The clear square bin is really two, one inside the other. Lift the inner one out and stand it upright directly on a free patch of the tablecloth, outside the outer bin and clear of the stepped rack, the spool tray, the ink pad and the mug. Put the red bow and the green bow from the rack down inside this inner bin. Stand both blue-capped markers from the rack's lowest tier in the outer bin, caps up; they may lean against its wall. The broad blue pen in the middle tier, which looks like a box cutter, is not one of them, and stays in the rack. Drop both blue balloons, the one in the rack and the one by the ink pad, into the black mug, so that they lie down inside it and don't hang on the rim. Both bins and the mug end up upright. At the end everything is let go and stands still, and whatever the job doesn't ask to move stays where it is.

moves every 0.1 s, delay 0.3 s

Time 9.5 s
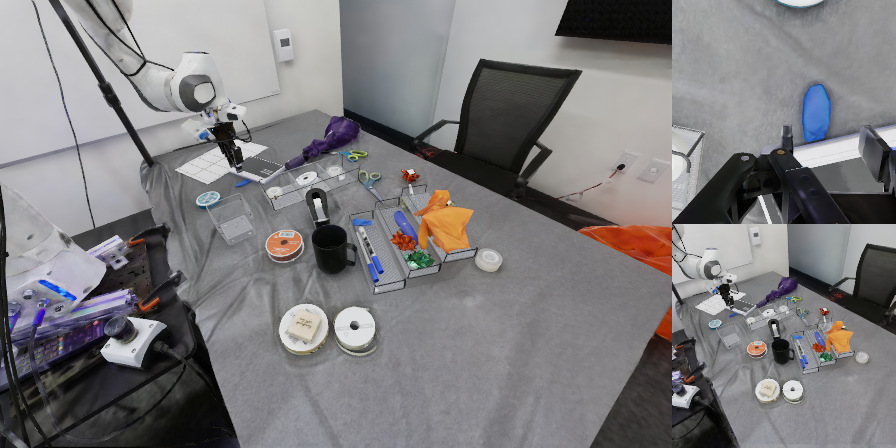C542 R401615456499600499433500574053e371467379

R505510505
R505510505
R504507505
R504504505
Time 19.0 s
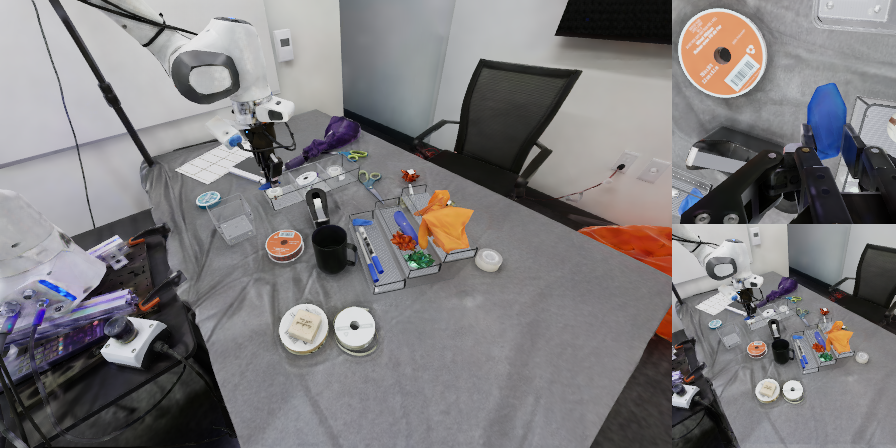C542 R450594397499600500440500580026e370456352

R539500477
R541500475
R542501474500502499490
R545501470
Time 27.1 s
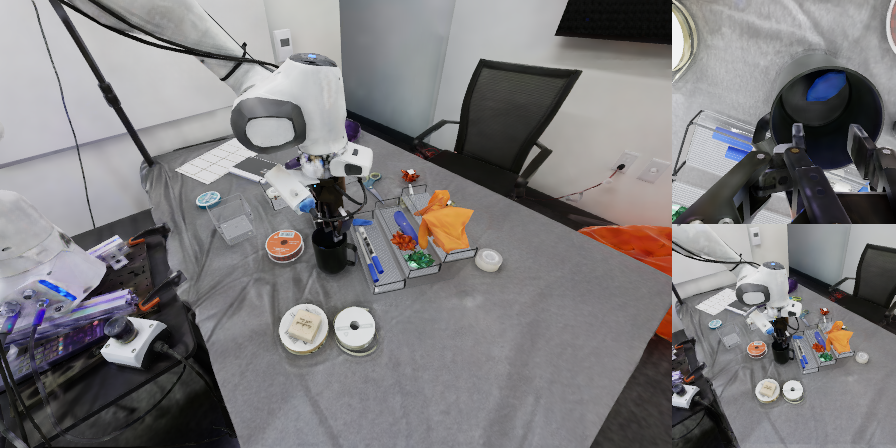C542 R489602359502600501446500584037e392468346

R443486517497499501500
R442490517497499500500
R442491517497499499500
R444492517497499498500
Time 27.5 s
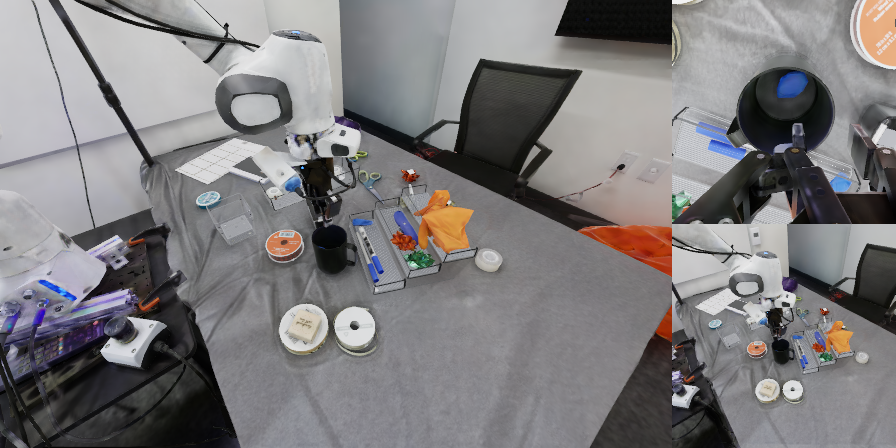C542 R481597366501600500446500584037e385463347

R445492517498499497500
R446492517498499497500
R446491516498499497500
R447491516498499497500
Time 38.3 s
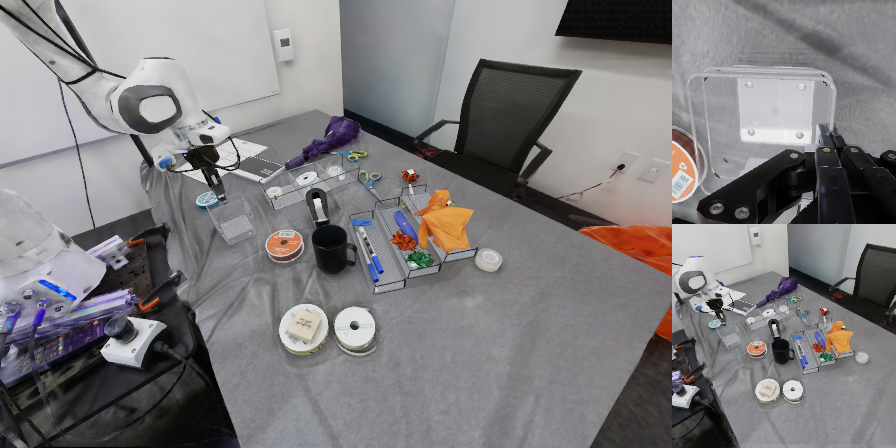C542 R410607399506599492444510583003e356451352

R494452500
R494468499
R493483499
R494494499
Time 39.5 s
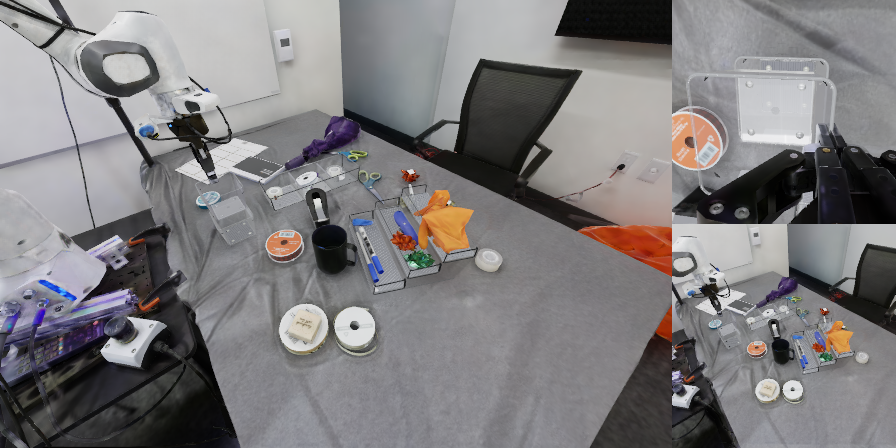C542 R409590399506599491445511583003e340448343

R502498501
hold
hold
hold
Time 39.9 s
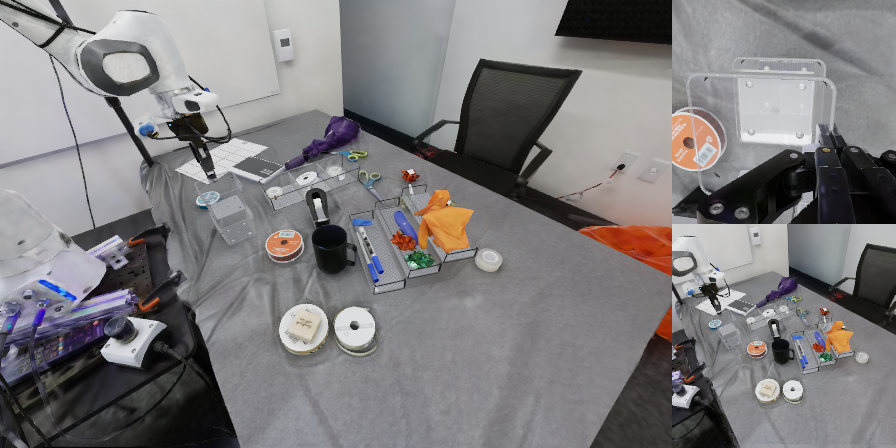C542 R409589399506599491445511583003e340448343

hold
R506489495
R512477491
R524473484500501500498
R534473478501503499498
R539478474501503500498
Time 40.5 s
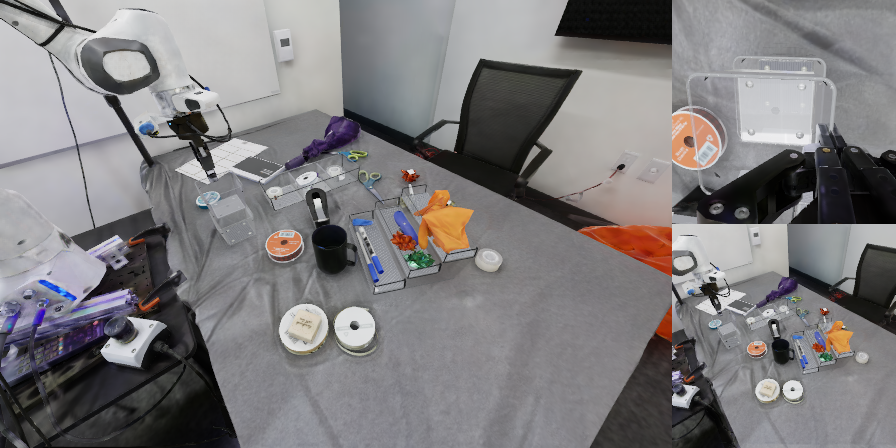C542 R410587399505599491445511583003e339448342

R542488471500504500498
R543496471500504500498
R544501471499504500498
R535505478
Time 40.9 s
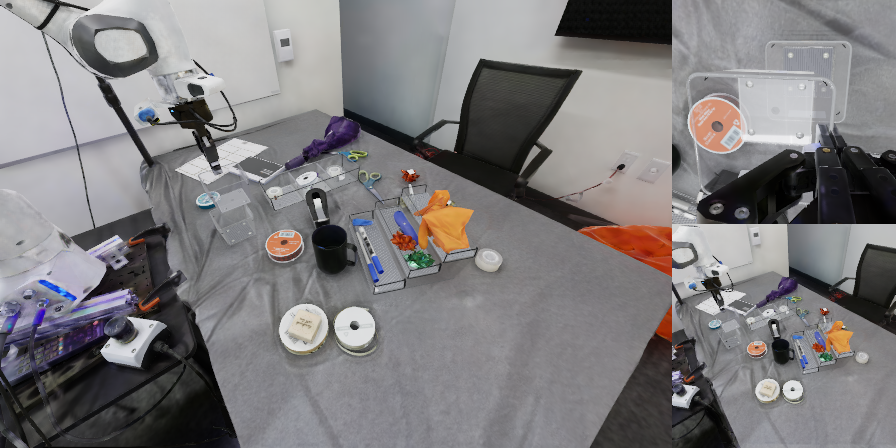C542 R420579393506600492447510584003e337448340

R537507477498502501498
R540507476498502501498
R545507472498503500498
R538507477498502500498
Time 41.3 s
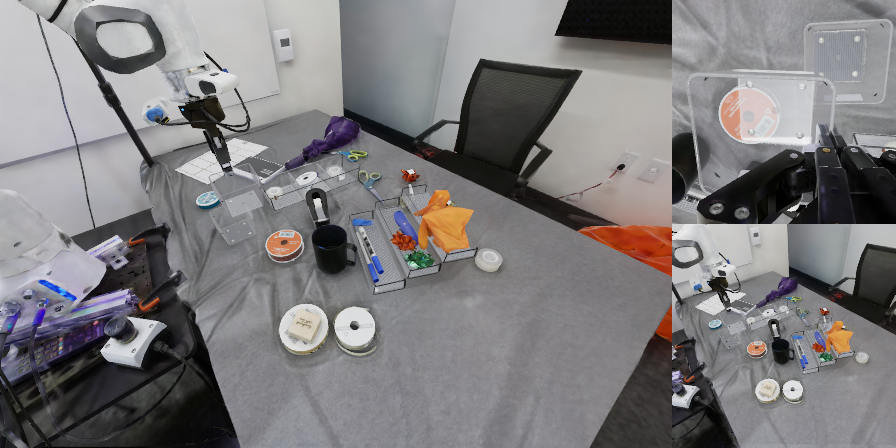C542 R429578386505600493451509586003e340448340

R539508476498502500498
R541508476498502500498
R546508472498503500498
R538508476497502500498
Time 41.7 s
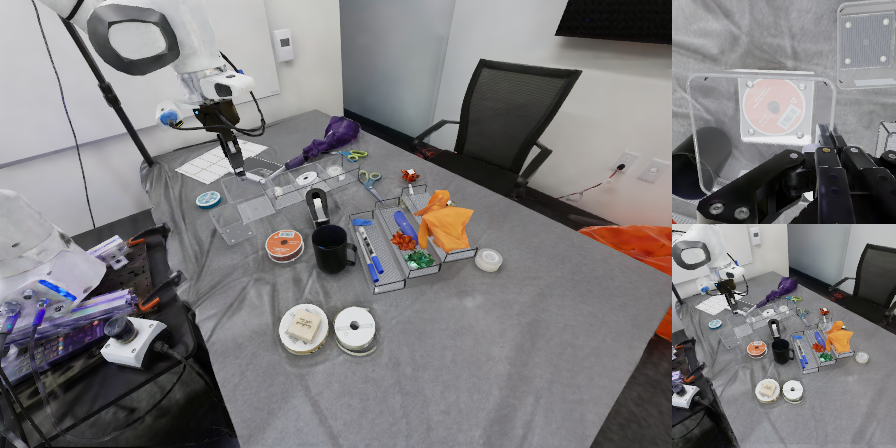C542 R439578380505600493453508588003e346448341

R539509474497502500498
R541509474497503500498
R545508471497503500498
R538508475497502501498
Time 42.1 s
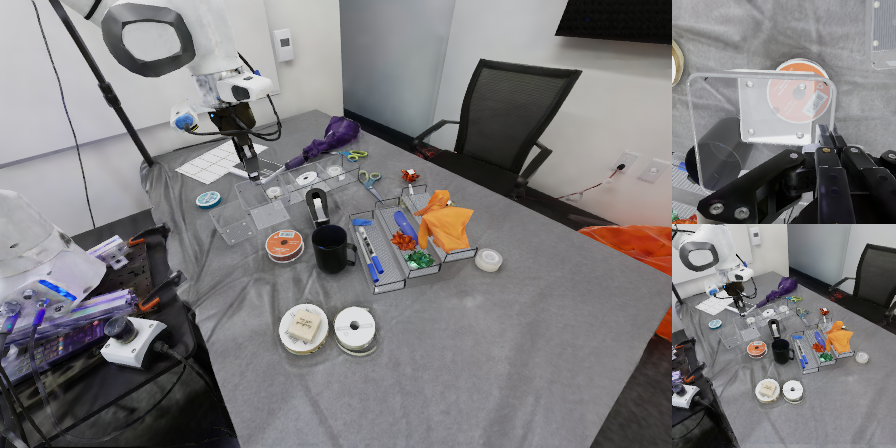C542 R449577374505600493456508589003e352449342

R539509473497502501498
R541510473498503501498
R545510470498503501498
R537510475498503501498
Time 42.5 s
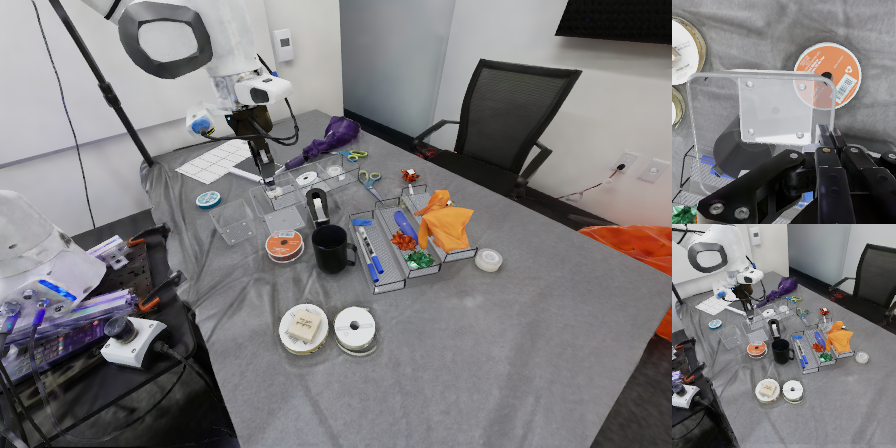C542 R459577368505600492459509591003e358451343

R539510475498503501498
R540511475499503501498
R545510473499504501498
R537511477499503501498
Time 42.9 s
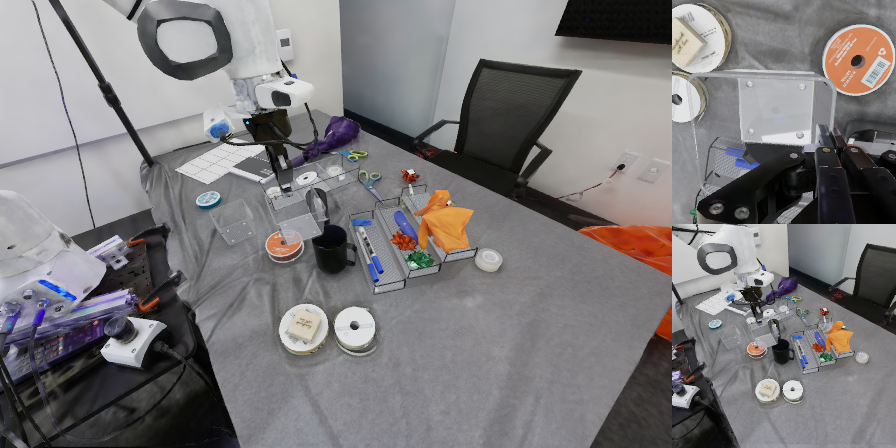C542 R469577361505600491461510592003e365453344

R539511475499503501498
R540512475499503501498
R545511471499504501498
R537511476499503501498
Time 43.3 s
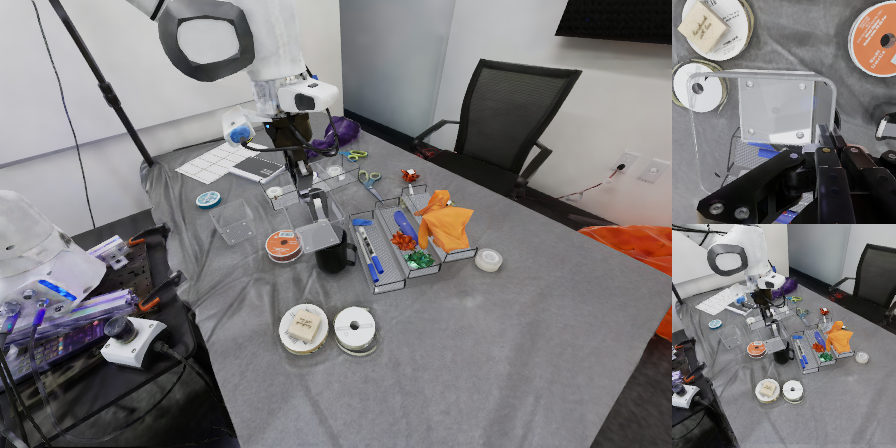C542 R478577356504600491464510593003e372455344

R539512474499503501498
R541513474499503501498
R545512471499504501498
R537512475498503501498
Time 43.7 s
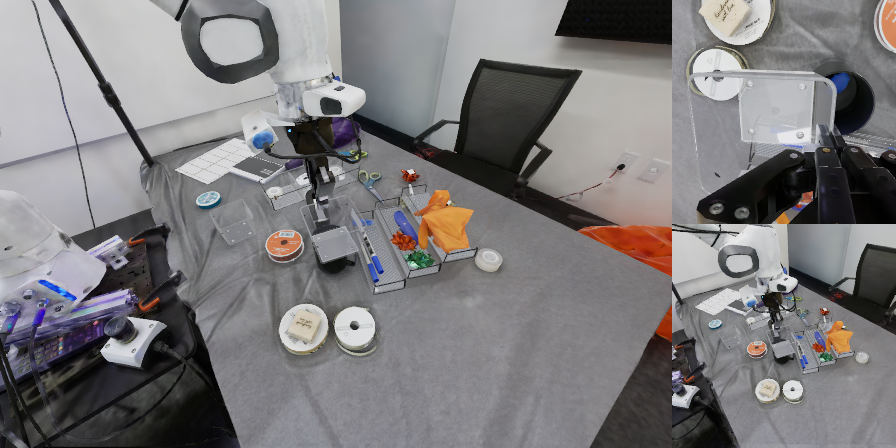C542 R488577350504600492467509594003e379459344

R539513473498503501498
R541514473498504501498
R546513470499504501498
R539513474499503501498
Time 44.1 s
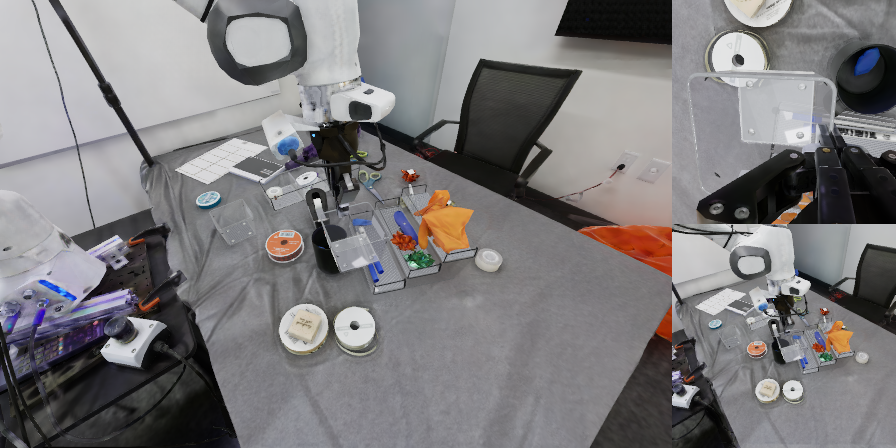C542 R498576344504600491470509595003e386463344

R541514472499503501498
R542515471498504501498
R547514469498504500498
R539515474498503500498
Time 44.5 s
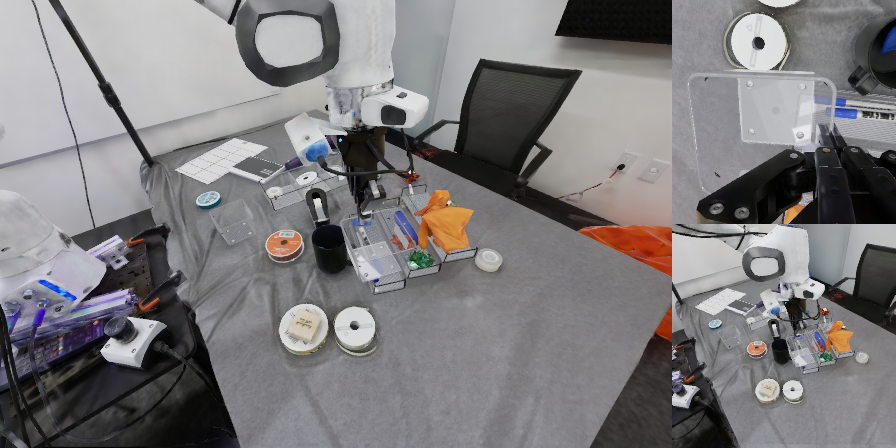C542 R507576338503600492473509596003e393469343

R540517472498503500498
R542519471498504501498
R547519468498504501498
R539519473498503501498
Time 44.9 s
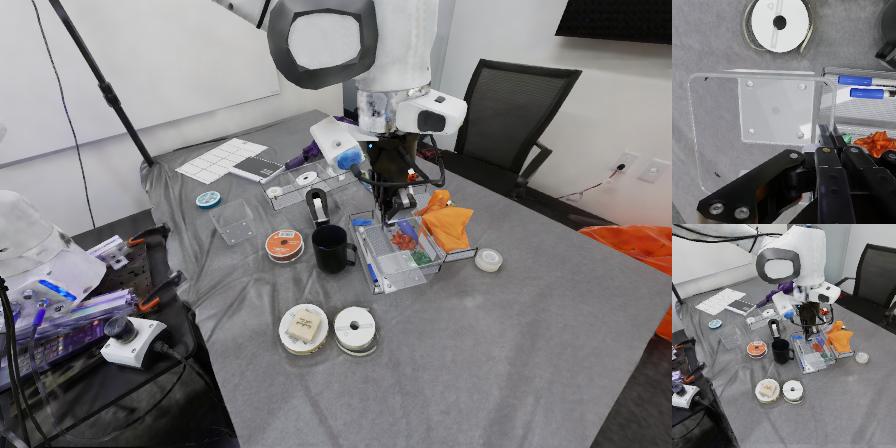C542 R517576332503600491476509597003e400476341

R537530474498502500498
R535541476498502500498
R533545478498503500498
R526554481
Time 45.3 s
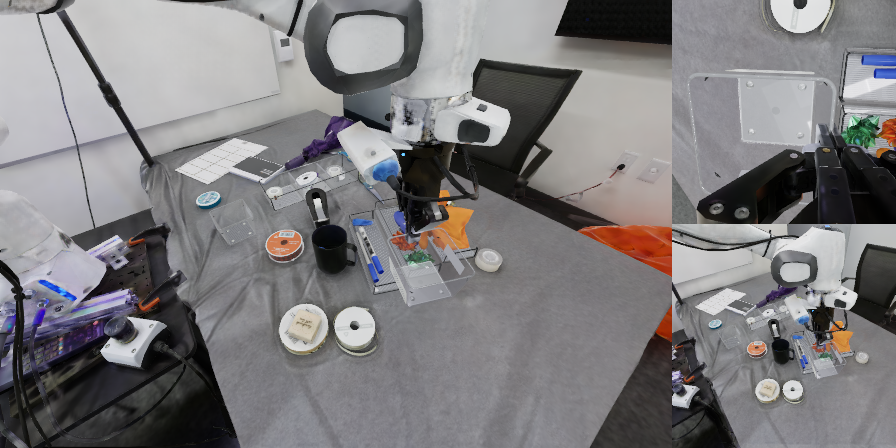C542 R526577326502600491479509597003e407486339

R520559485
R515556489
R512555491
R512551492
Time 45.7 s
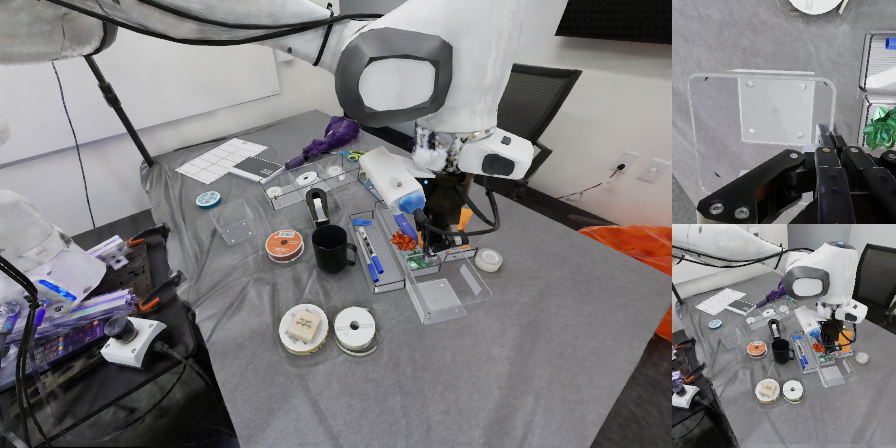C542 R532588322501600491481509598003e413496337

R512547491498501497498
R511541491498501497498
R510536491499501497498
R509532492499501497498
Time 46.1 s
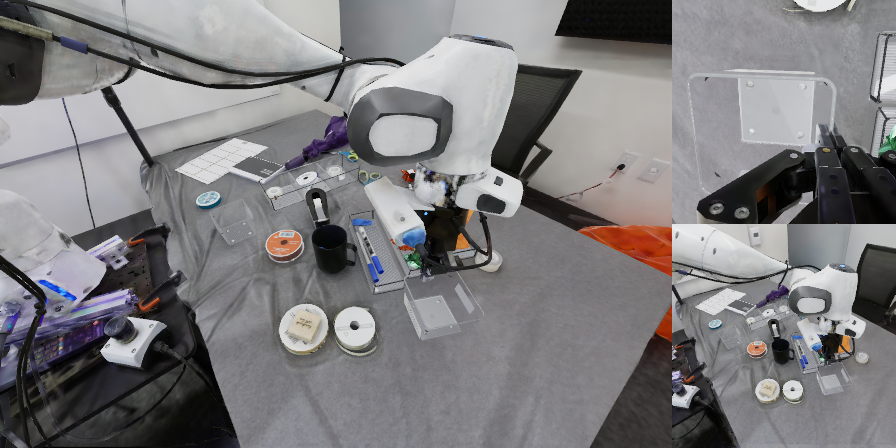C542 R533599322499600491480509598003e416504337

R509530492499501497498
R509528492499501497498
R508525493499501497498
R508525493499501497498
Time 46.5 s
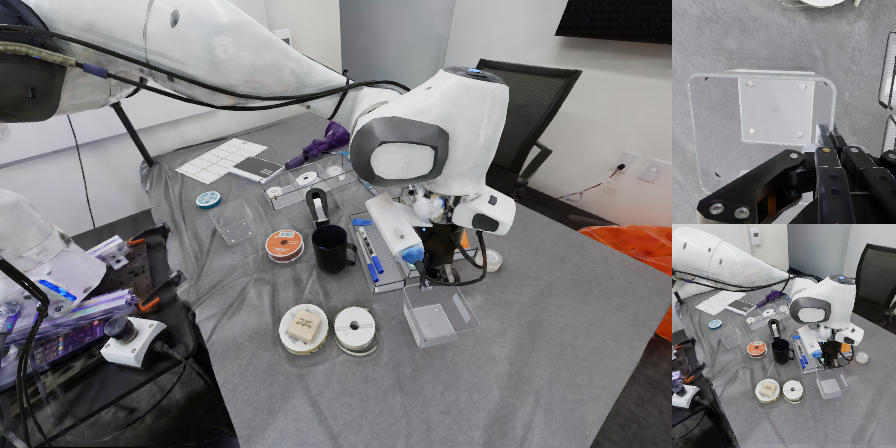C542 R533605322499600491480509598003e418507337

R507525493498501497498
R507526493498501497498
R506525493498501497498
R506522493499501497498
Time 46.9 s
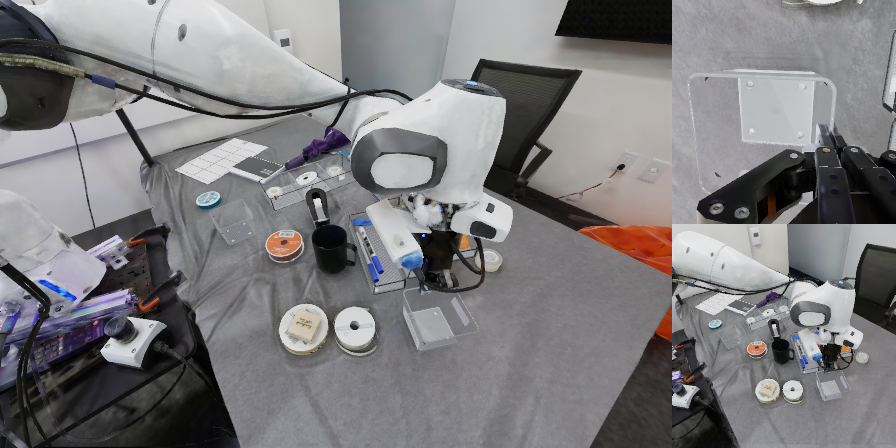C542 R533608322499600491480509598003e418509337

R506519493499501497498
R506517493499501497498
R506517493499501497498
R506517493499501497498
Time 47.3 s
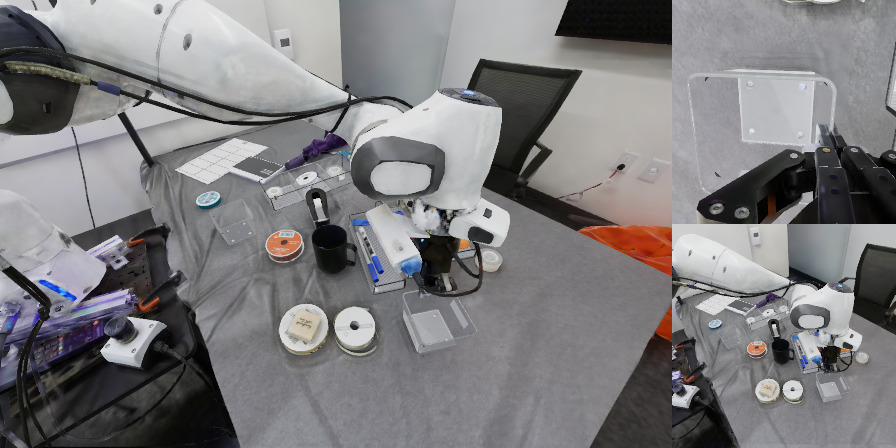C542 R533610322499600491480509598003e418510337

R504516493
R503511495
R502505497
hold
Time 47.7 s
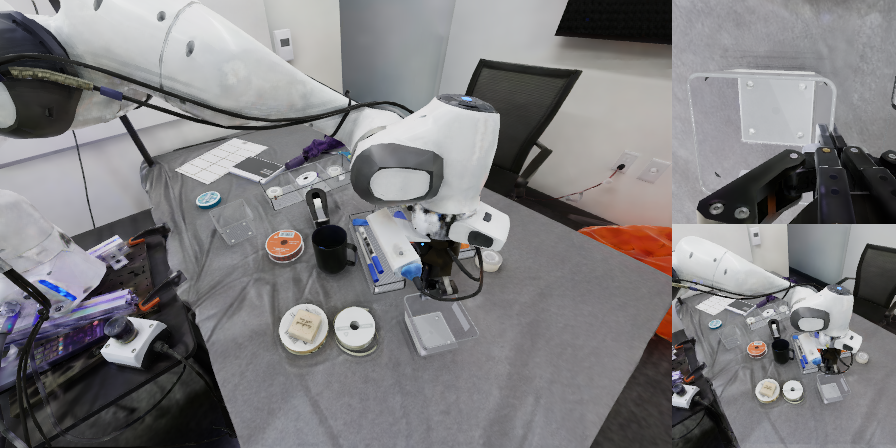C542 R534613321501600491481509598003e419511336

hold
hold
R500501499499501500524
R500501500499500500524
R500501500499500500521
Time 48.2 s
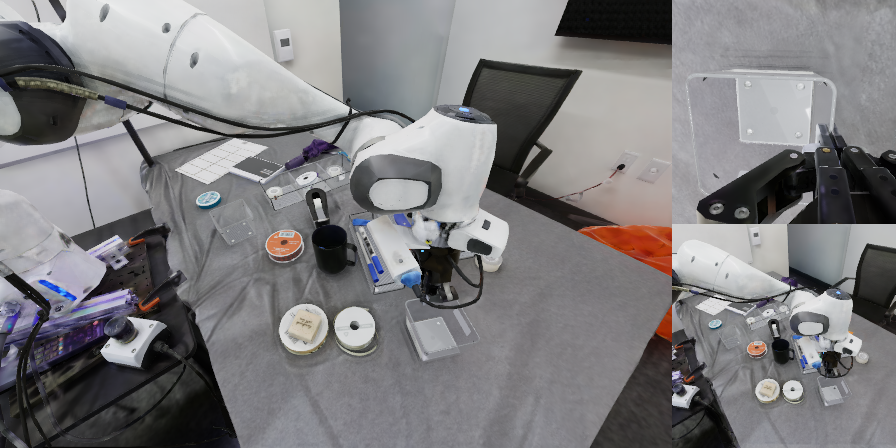C542 R535614320502600491481509598003e419513336

R500499500499500500512
R500498500
R500497500
R499498501
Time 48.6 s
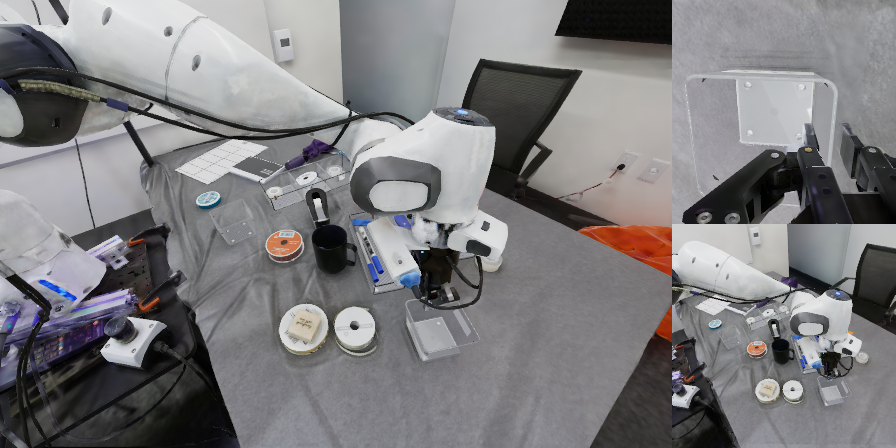C542 R535615320502599490482510598026e419513336

R498499501
R498499501
R498499501
R498499500
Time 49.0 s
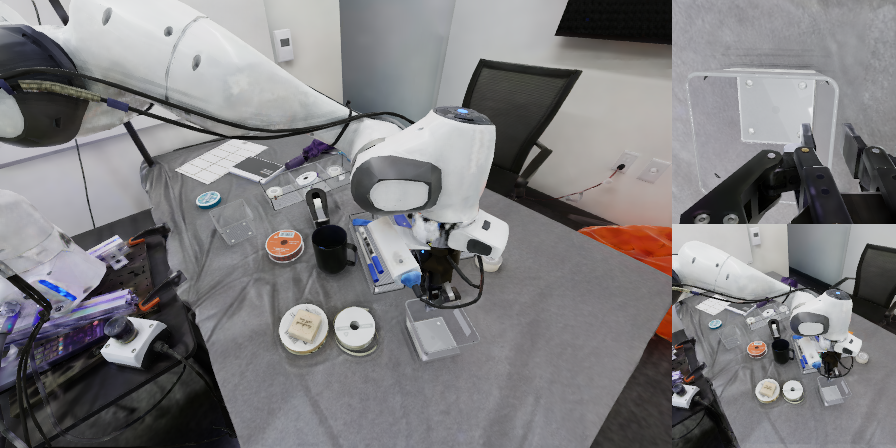C542 R535614320503599490482510598026e419513336

R498499500
R498499500
R498499500
R498499500
R498499499
R498499499
R498499499
R498499499
R498499499
R498499499
R498499500
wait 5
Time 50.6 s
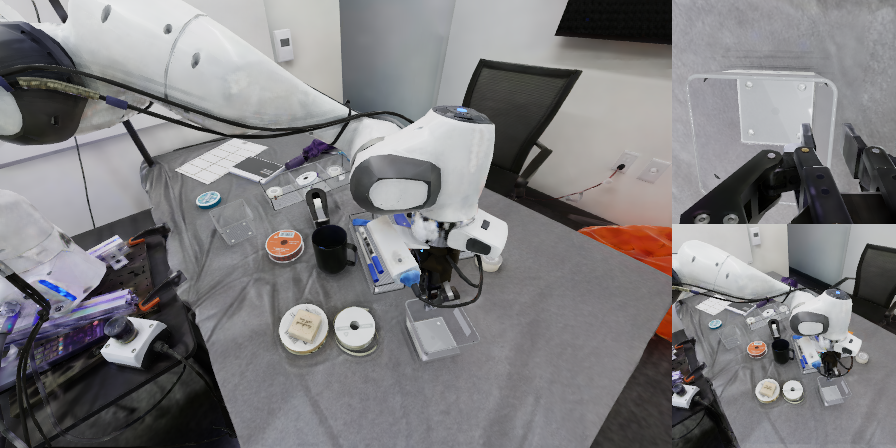C542 R535614320502599490482510598026e419512336

hold
R501487499
R501474500
R500458508501500501504
R497446517
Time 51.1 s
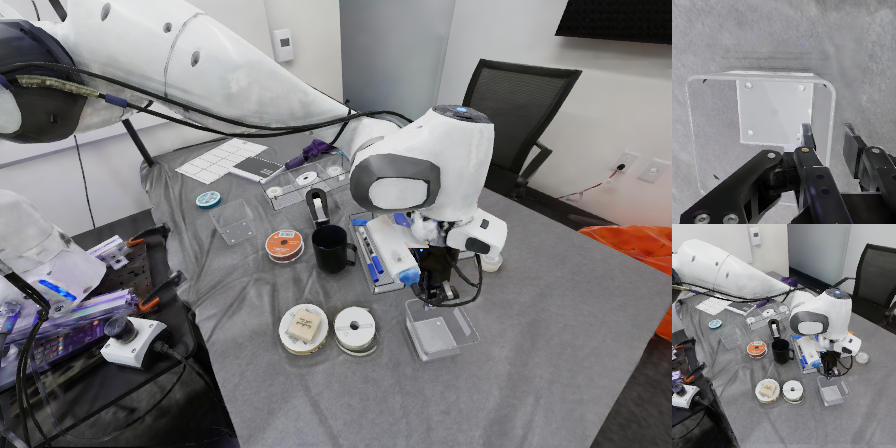C542 R535614320502599490482511598026e419511336

R495457531503500502516
R494472542504500502512
R492488548504500503510
R492500551505500503513
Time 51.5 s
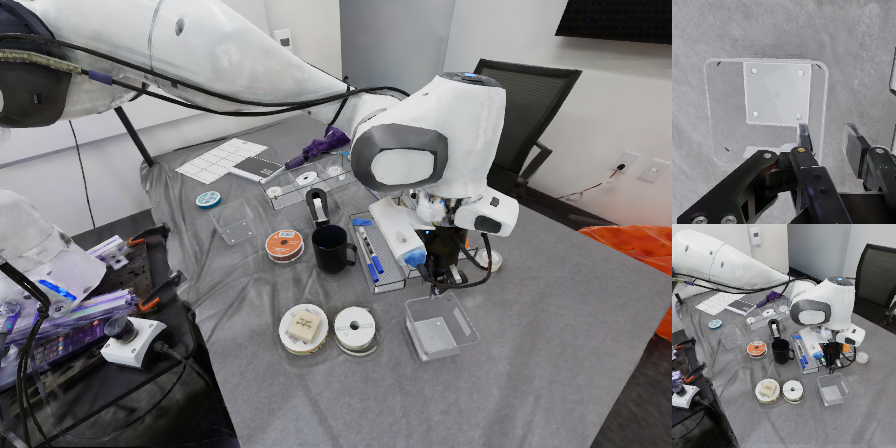C542 R536601323504599490482510598033e417507338

R493504552506500503512
R494503550506500503509
R495502546506501503511
R496501541506501502510
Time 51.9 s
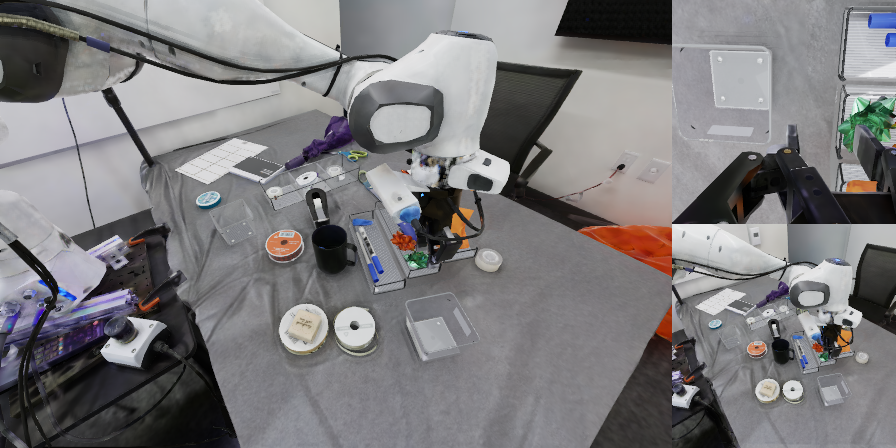C542 R535598337503600492481508598054e416503342

R497500535506501502508
R498500530506501502500
R498500524505501502500
R499500517505501502500
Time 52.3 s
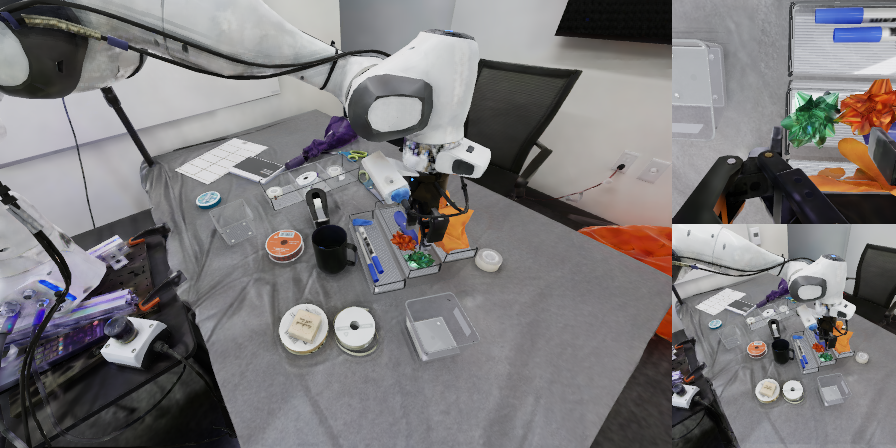C542 R534598349502600495481505598065e416503346

R500502514504501502500
R500505512504501502500
R501507512504500501500
R502509512504500501500
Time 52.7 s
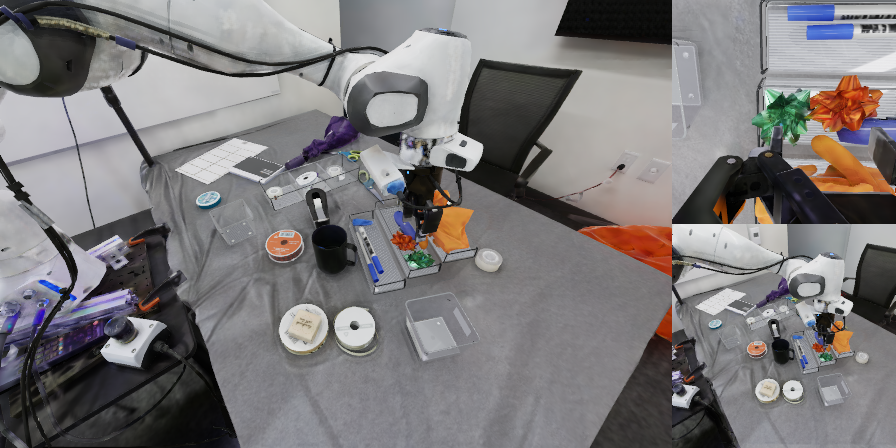C542 R533599354501600496481504598065e416503347

R502511512504500501500
R502512512504501501500
R503511510504501501500
R504508509504501500500
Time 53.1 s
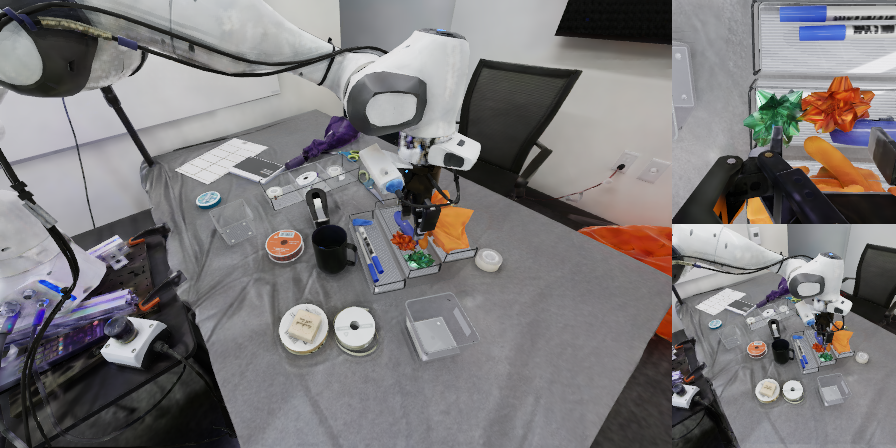C542 R533599356501600497481503598065e416504348

R505506507503501500500
R505505507503500500500
R506505506503500500500
R506505506503500500500
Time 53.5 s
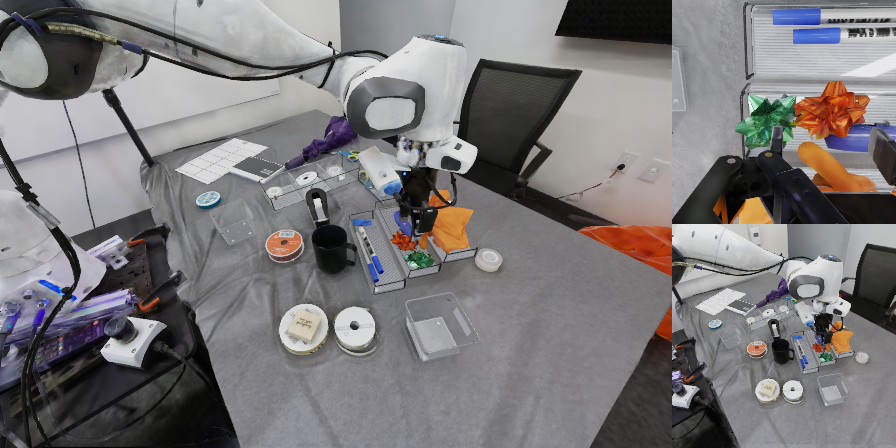C542 R532601357500600497481503598065e416504348

R506504505503500500500
R505503503
R503502501
hold
